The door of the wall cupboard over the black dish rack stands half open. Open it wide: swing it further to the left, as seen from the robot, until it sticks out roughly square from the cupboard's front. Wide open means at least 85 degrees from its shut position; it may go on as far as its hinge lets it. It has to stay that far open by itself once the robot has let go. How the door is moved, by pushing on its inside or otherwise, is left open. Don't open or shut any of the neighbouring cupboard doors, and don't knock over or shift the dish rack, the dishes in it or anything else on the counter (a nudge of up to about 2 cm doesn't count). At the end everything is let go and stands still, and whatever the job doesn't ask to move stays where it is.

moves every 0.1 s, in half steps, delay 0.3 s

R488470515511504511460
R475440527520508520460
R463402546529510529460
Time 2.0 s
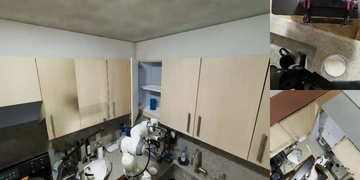C512 R550727525497596471414512549088e494646442

R456376555532510534460
R448362565534510536460
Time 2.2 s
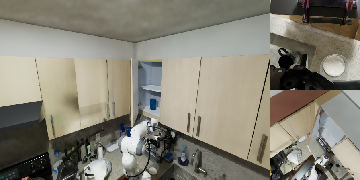C512 R549727527494596473414509551081e494646442

R446360570534508536460
R443364574532508538460
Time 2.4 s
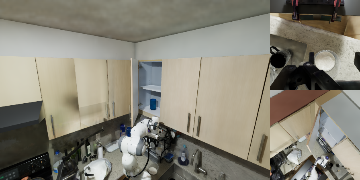C512 R547720531487597480416500554061e495646441

R443368578530510538463
R442374584530510538472
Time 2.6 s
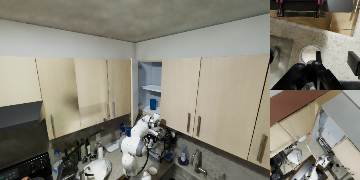C512 R543710536478597490418487556042e495646441

R442378588528512537482
R438382590528512537492
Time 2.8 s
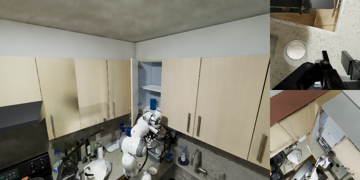C512 R538700542469595501421474555022e496646440

R434386589528512537500
R430390589528510537500
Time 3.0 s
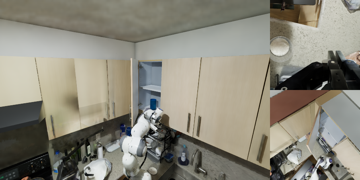C512 R534691548461592510425462554004e497646441

R425394590528512537500
R424406586530514536500
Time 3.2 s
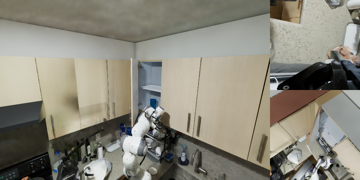C512 R529682555453586519431451553000e498646442

R422418582530514536500
R422436568530514536500
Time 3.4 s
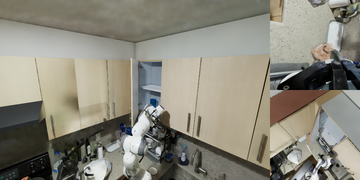C512 R522674561446580527437440550000e499645443

R419452555530514536500
R417472537530516536500
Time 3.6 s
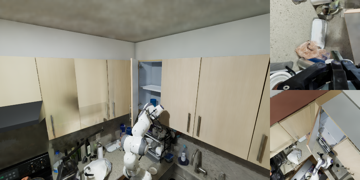C512 R517666567440572535444431546000e500645443

R417484525530516536500
R416496511523514525500
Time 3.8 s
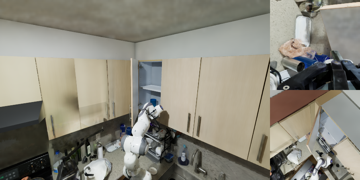C512 R511661574434563542452423541000e499645442

R417504501515510514500
R413506502507506507500
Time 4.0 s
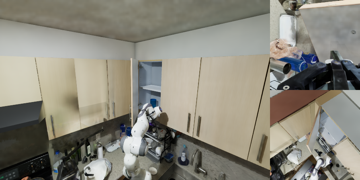C512 R504658578430553548461415536000e498646440

R403504505504504502500
R429504506
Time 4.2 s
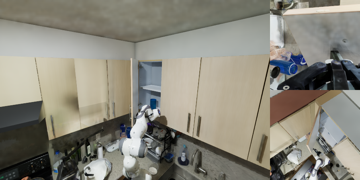C512 R498657580428546553467411532000e497647436

R430504510
R430502516500504504500
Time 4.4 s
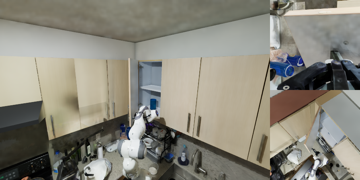C512 R492657580428544554468410531000e495648434

R440502515500504504500
R433502523500504504500
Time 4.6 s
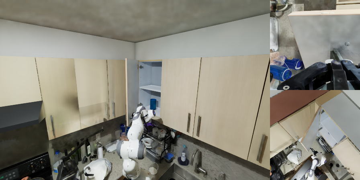C512 R485657581428544554467410530000e494648433

R426500530500504504500
R437500527500504504500
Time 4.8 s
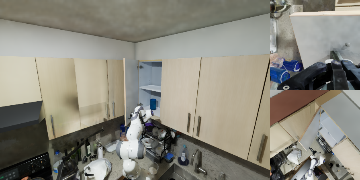C512 R481657582428544554467410530000e493648433

R432500535498504504500
R429500544497504506500
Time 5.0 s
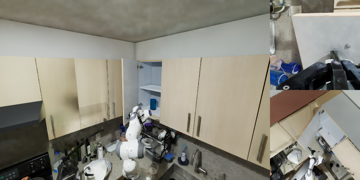C512 R475657584428544554467410529000e493648433

R441496544497504506500
R436494551
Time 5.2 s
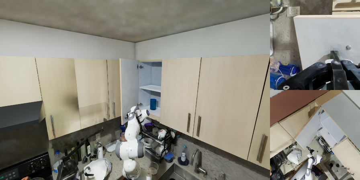C512 R470658585429544554467410529000e492648433

R433492559
R448490551
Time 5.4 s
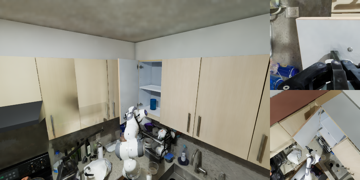C512 R465658588429544555468410530000e492648434

R450490551
R452488553
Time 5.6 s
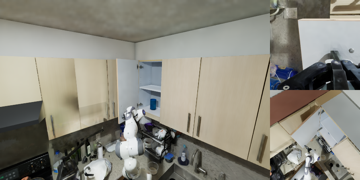C512 R460659590429544555468410530000e492648436

R456488553
R456488553
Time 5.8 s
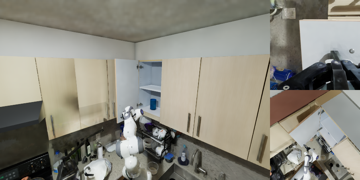C512 R456659593429544555468410530000e492647439

R467488545
R476488538
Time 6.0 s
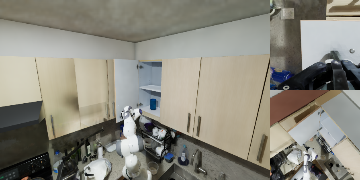C512 R452659596429544555468410530000e493646441

R494484521
R507482509
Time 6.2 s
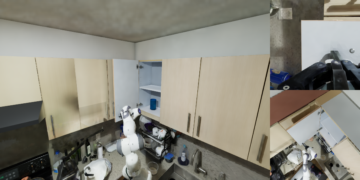C512 R449659599429544555468410530000e493646444

R532470487500502502540
R549464473500502502540
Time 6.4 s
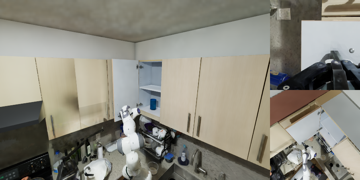C512 R447659601428544555468410530000e493646446

R544468471498502502540
R544470463498500500540
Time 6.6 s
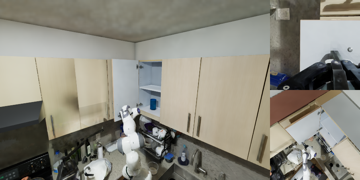C512 R448658601428543555469410530001e493645447

R541478458496500500540
R539482458496500500540
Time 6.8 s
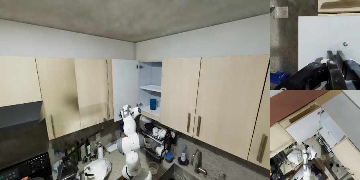C512 R451655601428542556470409529016e494646446

R538488462494500499540
R532494467494502499540
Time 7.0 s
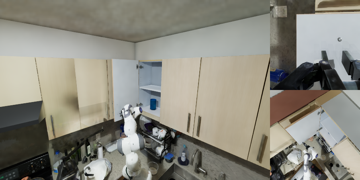C512 R454653599428541556470409529034e494646444

R527500471494502497531
R525502473494502497522
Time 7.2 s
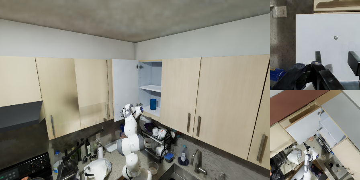C512 R456650597428541556470409528052e494646442

R523502472494500499513
R525502473
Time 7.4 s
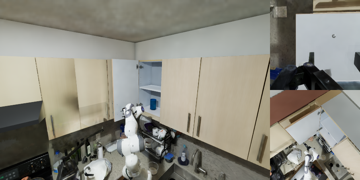C512 R458649595428541556470409528070e494646441

R525502473
R523502474
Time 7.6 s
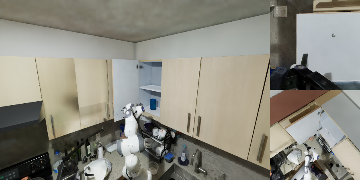C512 R459649595428541556470409528086e494646441

R519504478
R514506481
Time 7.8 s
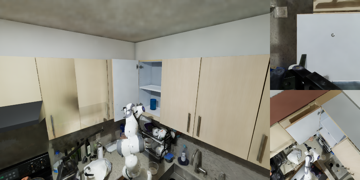C512 R460648594428541556470409529088e494646440

R512508483
R510510485
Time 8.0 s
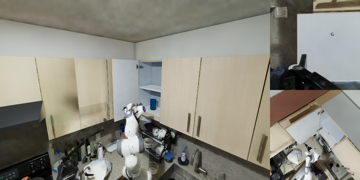C512 R461647593428541556470409529088e494646440

R510508487
R505504491
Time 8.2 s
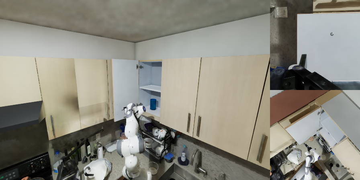C512 R461647592428541555470409529088e494647439

R503502494
hold
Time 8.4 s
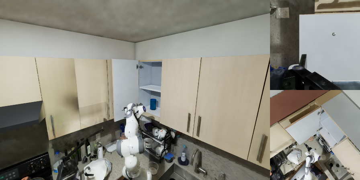C512 R462648592428542555470409530088e493647439

hold
hold
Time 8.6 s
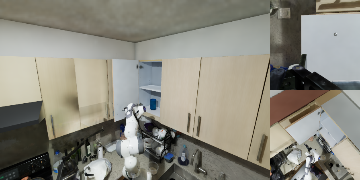C512 R463648591428543555470410531088e493647438

hold
hold
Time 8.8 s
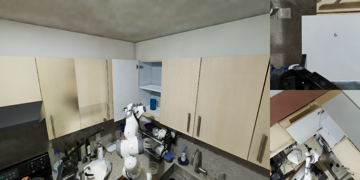C512 R463648590428543555470410531088e493647438

hold
hold
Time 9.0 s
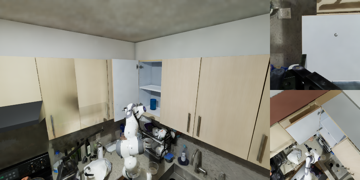C512 R463648590428543555470410531088e493647438

hold
hold
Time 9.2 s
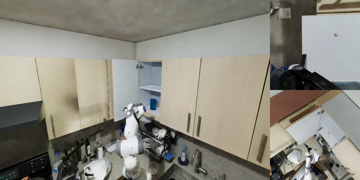C512 R463648590428543555470410531088e493647438

hold
hold
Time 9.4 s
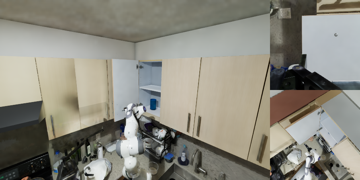C512 R463648590428543555470410531088e493647438

hold
hold
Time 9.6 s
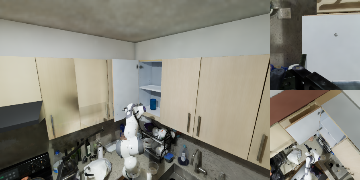C512 R463648590428543555470410531088e493647438

hold
hold
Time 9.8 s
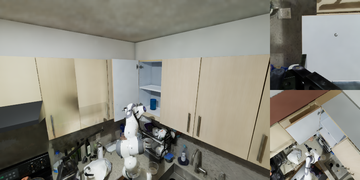C512 R463648590428543555470410531088e493647438

done
